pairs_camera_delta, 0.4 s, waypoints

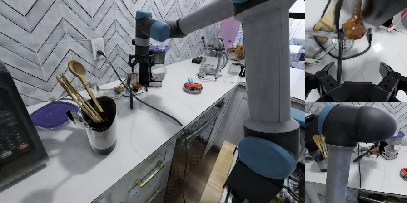R -66 -176 856, -9 78 62, 97 -7 23, 85. Camera 464, 6 -85 -53

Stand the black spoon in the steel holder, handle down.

position x=-63 y=+49 z=+51 rotation rx=+0.7 ry=-1.1 rz=-0.9
